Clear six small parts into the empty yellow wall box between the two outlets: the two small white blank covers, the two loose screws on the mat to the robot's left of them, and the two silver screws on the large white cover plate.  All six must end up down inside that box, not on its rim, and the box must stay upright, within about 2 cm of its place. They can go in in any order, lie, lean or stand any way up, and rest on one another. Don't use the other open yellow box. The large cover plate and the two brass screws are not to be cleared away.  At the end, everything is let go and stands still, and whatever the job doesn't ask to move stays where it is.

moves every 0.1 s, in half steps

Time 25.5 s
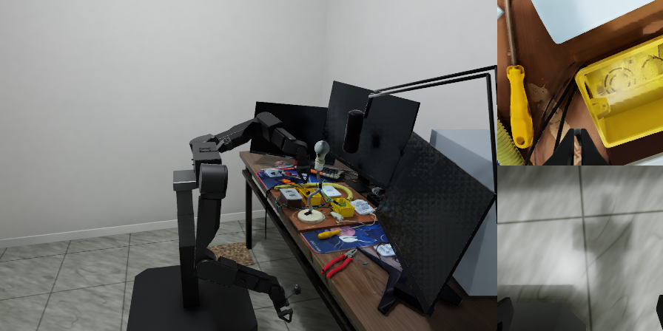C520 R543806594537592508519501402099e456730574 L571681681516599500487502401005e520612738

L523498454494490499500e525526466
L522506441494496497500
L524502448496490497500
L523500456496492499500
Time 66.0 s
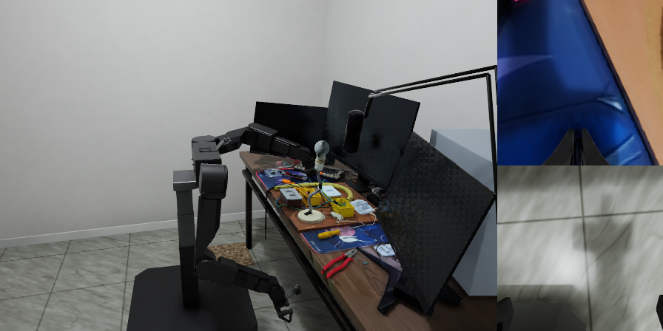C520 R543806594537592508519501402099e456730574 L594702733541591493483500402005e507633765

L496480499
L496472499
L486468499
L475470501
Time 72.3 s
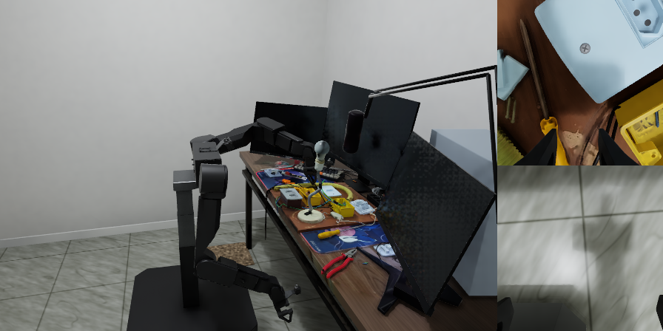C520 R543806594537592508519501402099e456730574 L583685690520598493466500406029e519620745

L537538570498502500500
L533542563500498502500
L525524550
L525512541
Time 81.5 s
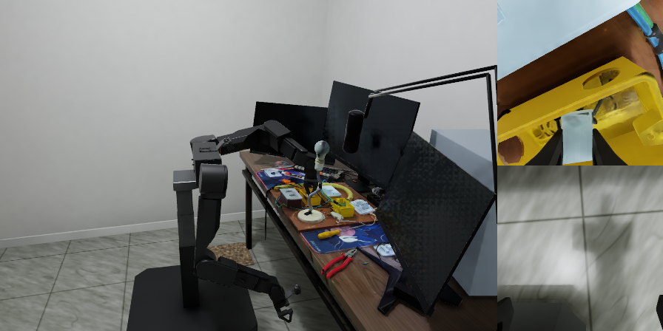C520 R543806594537592508519501402099e456730574 L574692666501600500478500402019e528619722

hold
hold
hold
hold
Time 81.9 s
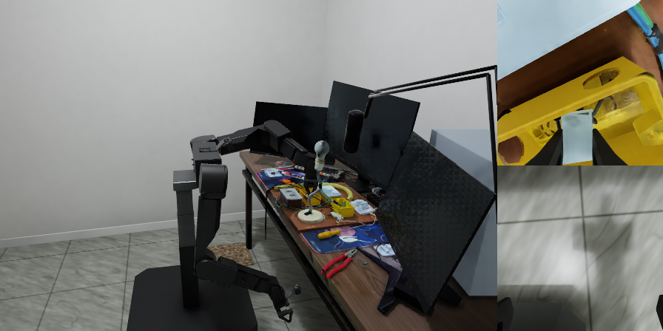C520 R543806594537592508519501402099e456730574 L574692666501600500478500402019e528619722

hold
hold
hold
hold
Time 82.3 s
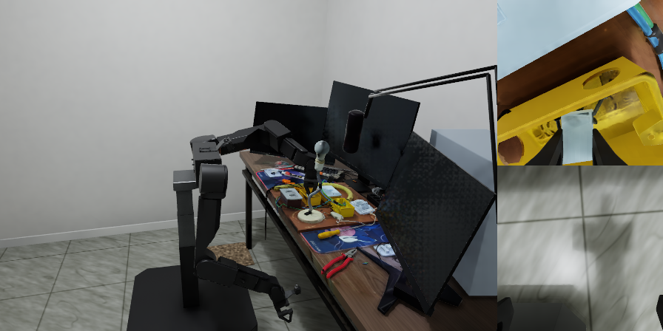C520 R543806594537592508519501402099e456730574 L574692666501600500478500402019e528619722

hold
hold
hold
L500498498500498502516
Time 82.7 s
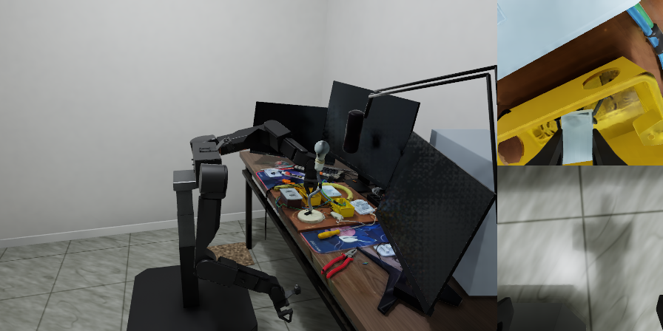C520 R543806594537592508519501402099e456730574 L574692666501600500478500402021e528619722

L500496500500498502516
L500476502498508500512
L499458504498514498500
L509444526497522493500
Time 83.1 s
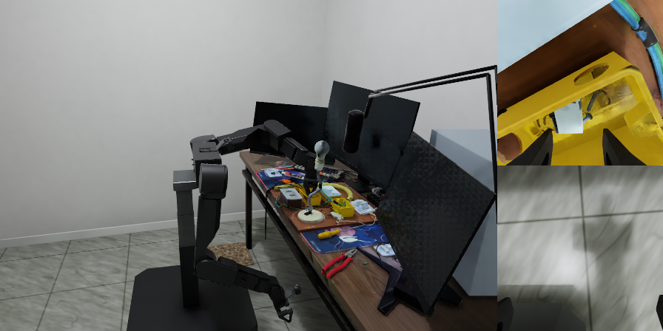C520 R543806594537592508519501402099e456730574 L574690665500600499470499404035e528618723

L519432549496528489500
L522448576494528489500
L521466579494532489500
L520484577494532491500
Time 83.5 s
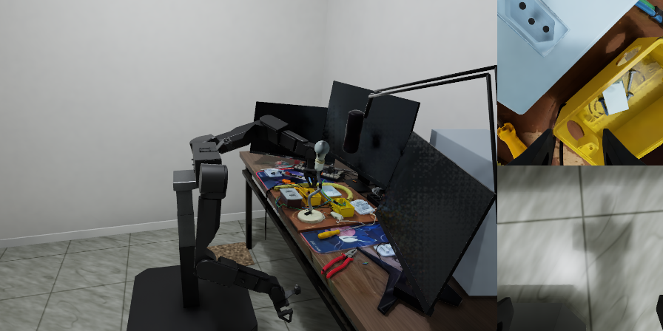C520 R543806594537592508519501402099e456730574 L579683677506600494447498415035e523615734

L524494576494530491500e473494556
L518496552495514495500e482488529
L527500560497510493500
L535496560494526491500
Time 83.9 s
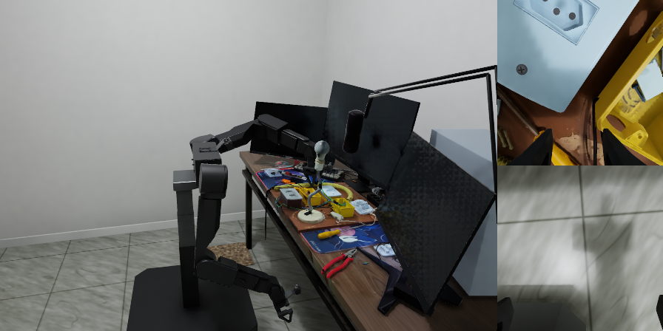C520 R543806594537592508519501402099e456730574 L582684685509599488430498429035e521616740

L529496559497512493500
L535516562495508495500
L532528547495526493500
L527524542496512497500
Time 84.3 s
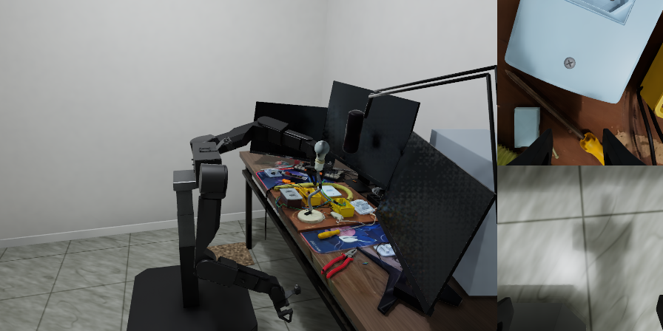C520 R543806594537592508519501402099e456730574 L588688693511598484420499440035e520619743

L527518542498506500500
L524514533496512497500
L526522532496506497500
L515516519
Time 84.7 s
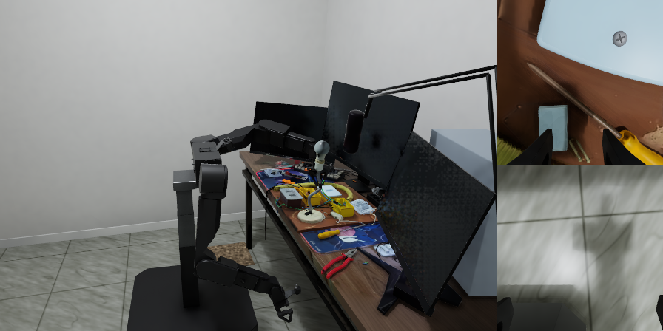C520 R543806594537592508519501402099e456730574 L592692699511598482416499446035e522623743

L512510511500500498500
L511506504
L509512504
L509514506
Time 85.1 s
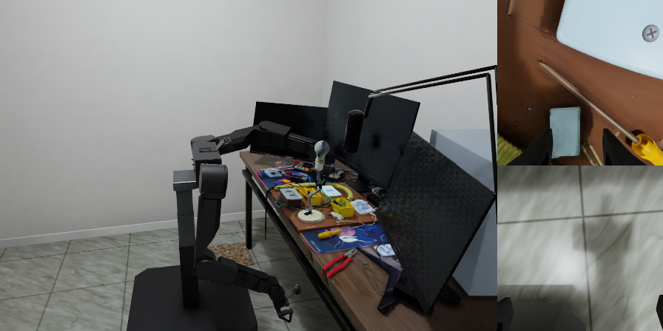C520 R543806594537592508519501402099e456730574 L594694701512598482415500447035e522625742

L507510505
L507508505
L507508505
L506510503
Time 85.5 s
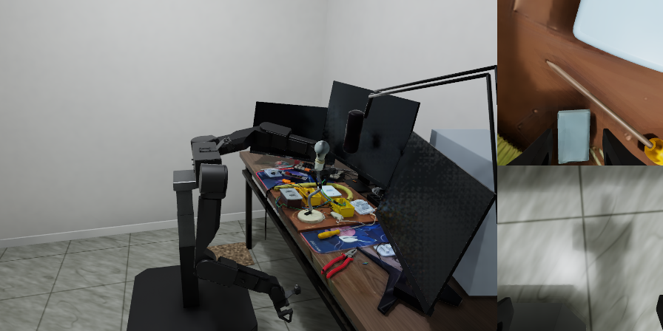C520 R543806594537592508519501402099e456730574 L595696702512598482416500446035e523626741

L504506503
hold
hold
hold
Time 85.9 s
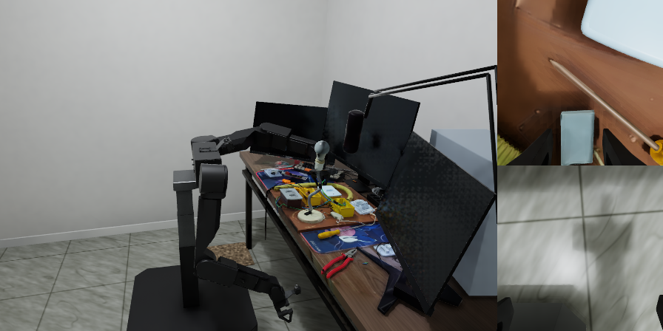C520 R543806594537592508519501402099e456730574 L595696702512598482416500446035e523627741

hold
L498502498500502500500
L500504500
L500510502
L499514504500502500500
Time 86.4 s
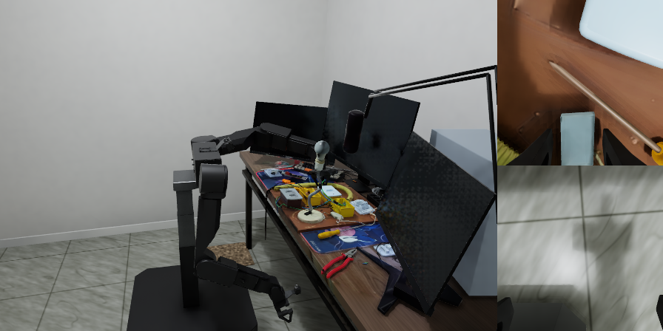C520 R543806594537592508519501402099e456730574 L595697702512598482415500447035e523627741

L498512502
L500508502
hold
hold
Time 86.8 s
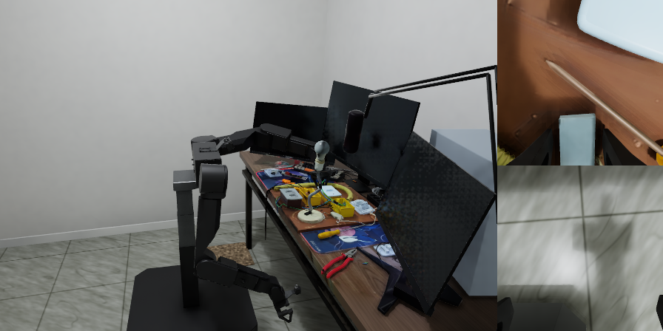C520 R543806594537592508519501402099e456730574 L595699703512598482415500448035e524628741

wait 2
L500502500500500502495
L500500500500500500495
L500500500500498500490
L498498500500500500490
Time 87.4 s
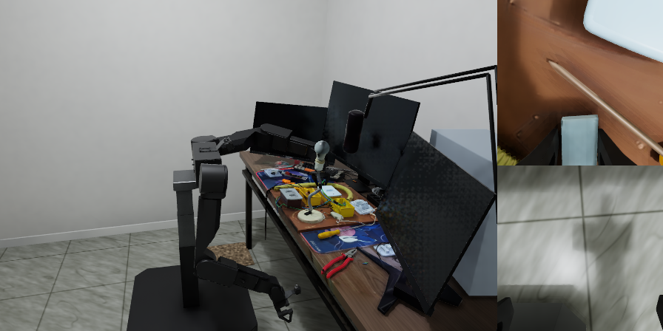C520 R543806594537592508519501402099e456730574 L596699703512598482415500447025e524628741

L498498500500502500490
L498498500500500500490
L498498500500500500495
L498498500500500500495
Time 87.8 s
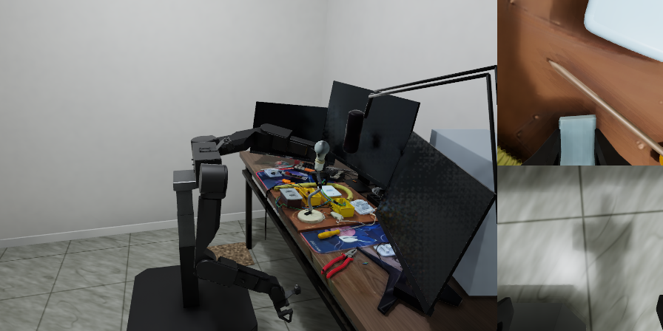C520 R543806594537592508519501402099e456730574 L596699703512598482415500447022e524628741

L498498500500500500495
L498498500500502500505
hold
hold
L500484498
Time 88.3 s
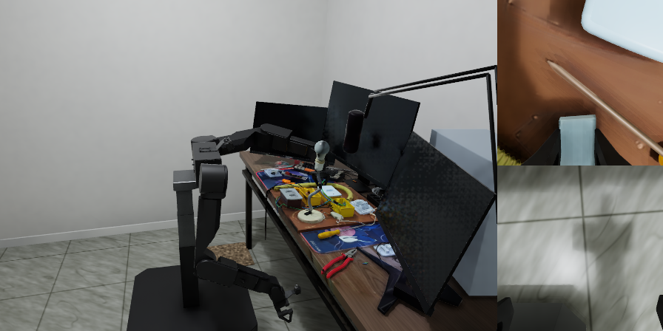C520 R543806594537592508519501402099e456730574 L596699703511598482415500448022e524628741

L498470498
L492450490
L485430481496504497500
L474422475493512495500
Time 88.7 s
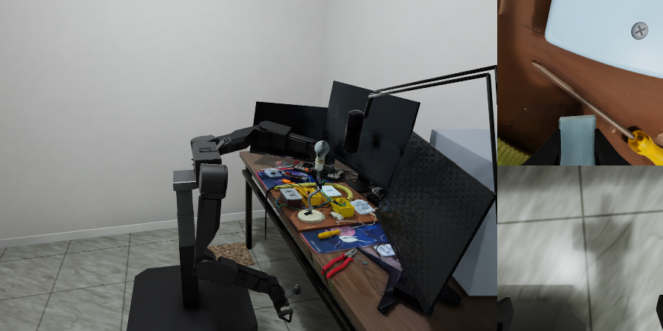C520 R543806594537592508519501402099e456730574 L592692700510598482413499450022e522624742

L469426470493516495500
L463438458491520496500
L463446448491520496500
L478464465493512497500
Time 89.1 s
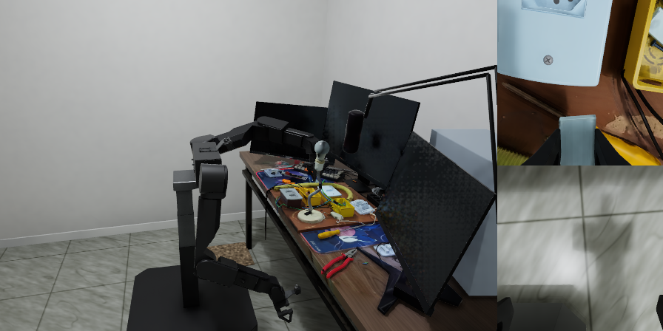C520 R543806594537592508519501402099e456730574 L585683691508597477408499461022e520619744

L481472462493512495500
L479476451491512494500
L481478460494510497500
L482480456495512495500
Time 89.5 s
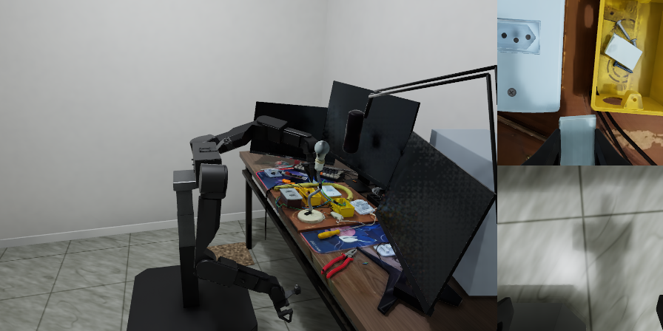C520 R543806594537592508519501402099e456730574 L581681684508596472405498468022e519618744

L483482442493516495500
L483484450495514495500e506506491
L483490442497516495500e511510486
L478498437494516497500
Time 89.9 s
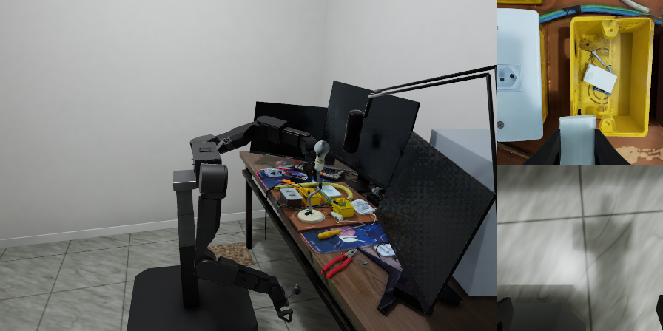C520 R543806594537592508519501402099e456730574 L578678675509594468403501476022e520618743

L480512447496514499500
L479524451498510502500
L487530463498504500500
L488528467
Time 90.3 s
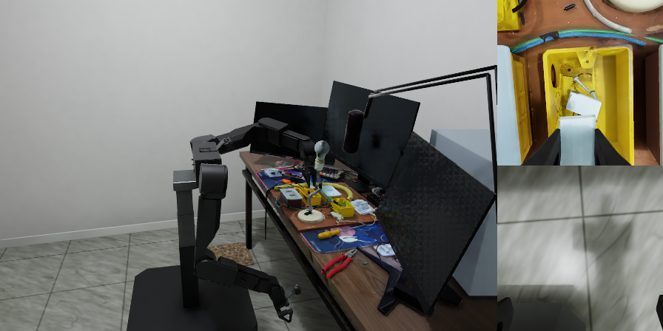C520 R543806594537592508519501402099e456730574 L575682668508594467402501480022e522620740

L488530475498506502500
L496530487
L497530493
L497526493
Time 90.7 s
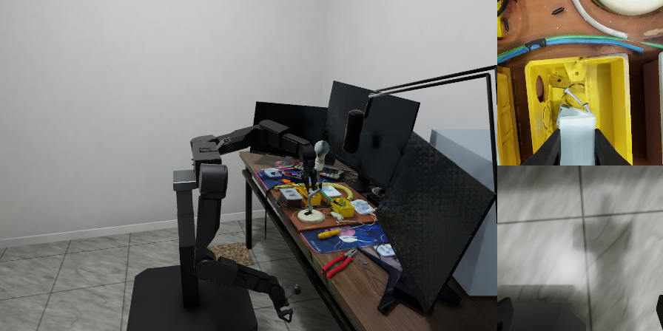C520 R543806594537592508519501402099e456730574 L575686666507594466402501482022e523623739

L499518496
L499520496
L499522496
L499526496
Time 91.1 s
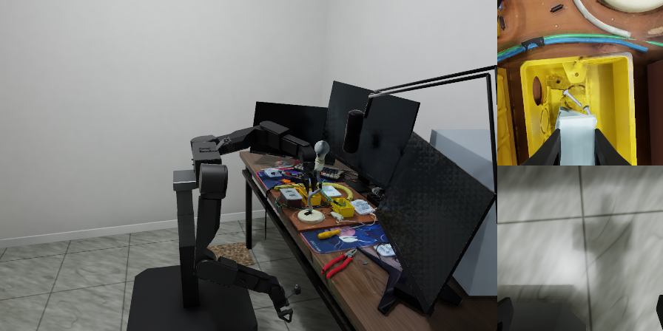C520 R543806594537592508519501402099e456730574 L575688666507594465402501482022e523624739

L499524496
L499516496
L499510494
L499508494
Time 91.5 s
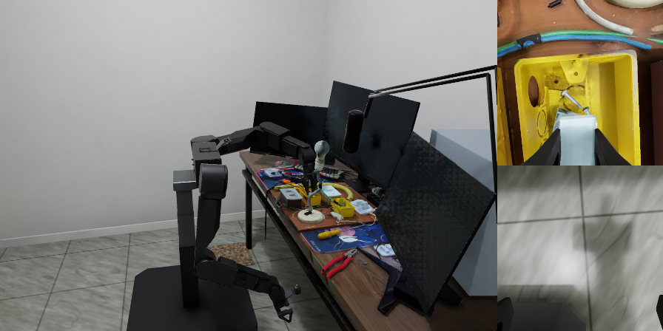C520 R543806594537592508519501402099e456730574 L574690666507594466402500482022e524625739

L499508494
L499506494
L499506494
L499506496e504514499
L500504498e502512500
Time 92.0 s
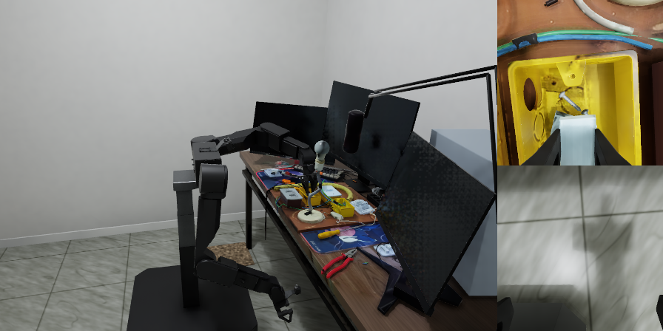C520 R543806594537592508519501402099e456730574 L574691666506594466402500482022e524626739

hold
L504494501
L504494501
L504494501
L504494501
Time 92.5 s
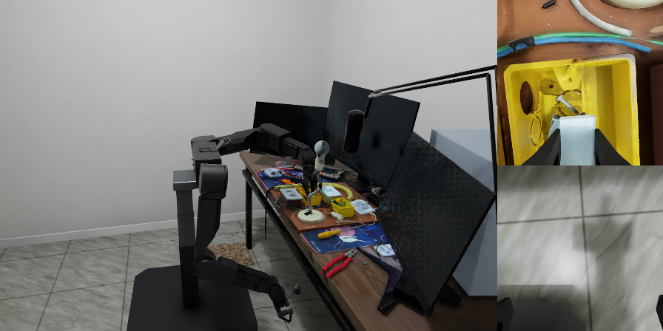C520 R543806594537592508519501402099e456730574 L574691665506594466402500482022e524627739

L502496502
L502498502
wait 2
L502496502502500500514
L502494502500500500508
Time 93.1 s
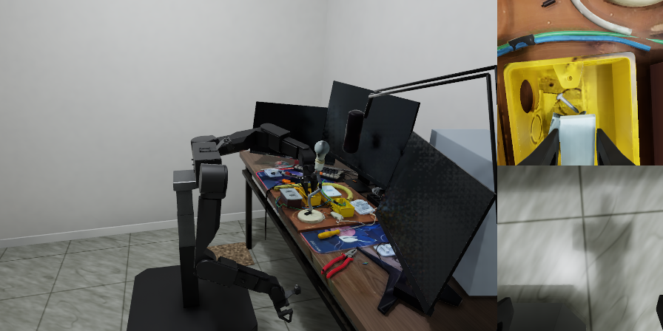C520 R543806594537592508519501402099e456730574 L574691665506594466402500483029e524626739

L500480500502500500500
L500466502
L495452503506500499500
L489448506508500500500
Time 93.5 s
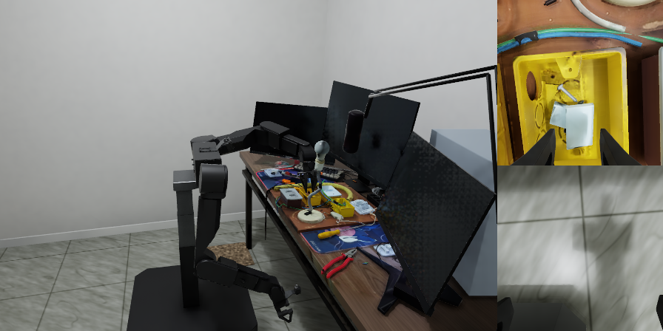C520 R543806594537592508519501402099e456730574 L573686667505595470402499481031e523623739

L475456503509502498500
L457466502508502500500
L452468505506504501500
L462468515
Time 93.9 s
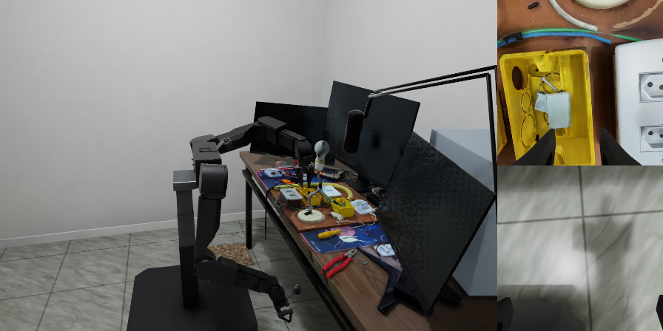C520 R543806594537592508519501402099e456730574 L567679666505596474402500483031e521617740

L474470517
L477474516
L484482509
L491488504
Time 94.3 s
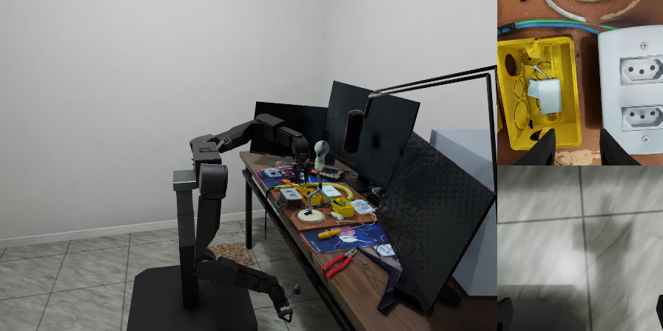C520 R543806594537592508519501402099e456730574 L564676668505597475402500483031e519615743

L495494503
L495494503
L497494504
L499496504
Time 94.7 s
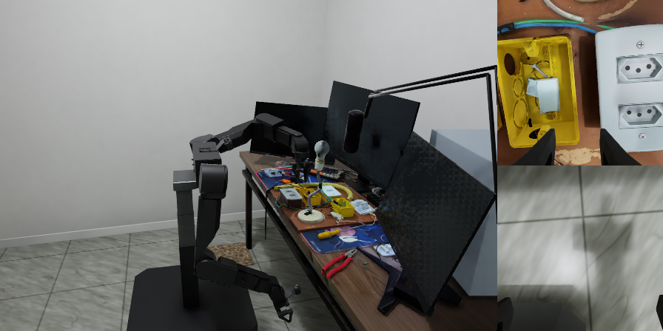C520 R543806594537592508519501402099e456730574 L564675668505597474401500483031e518614743

hold
hold
hold
hold
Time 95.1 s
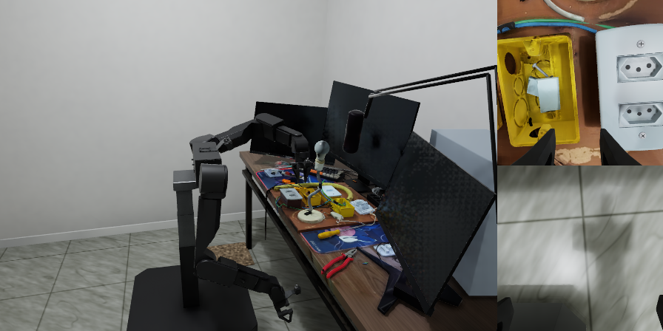C520 R543806594537592508519501402099e456730574 L564675669505597474402500483031e518614744

hold
hold
hold
hold
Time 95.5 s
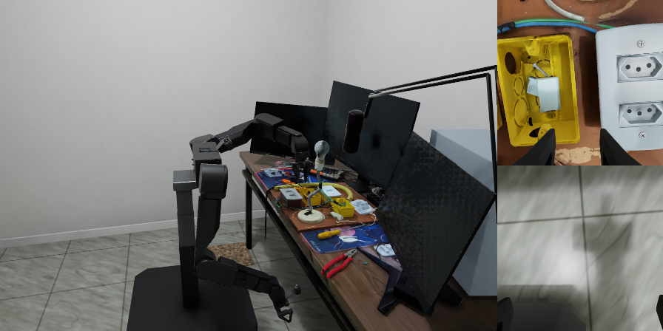C520 R543806594537592508519501402099e456730574 L564675669505597474402500483031e518614744

hold
hold
hold
hold
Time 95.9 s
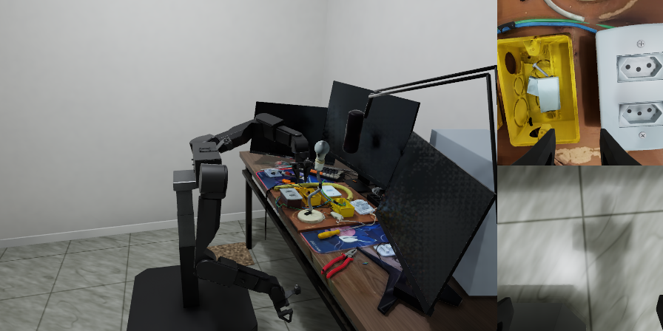C520 R543806594537592508519501402099e456730574 L564675669505597474402501483031e518614744

done
